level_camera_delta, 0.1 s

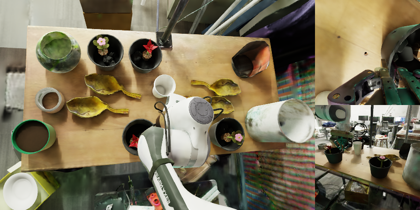R 148 760 35, -14 99 -9, -84 -16 -52, 4. Camera 842, 20 97 16, 98 -21 0

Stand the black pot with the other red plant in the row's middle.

R502458502500501500496
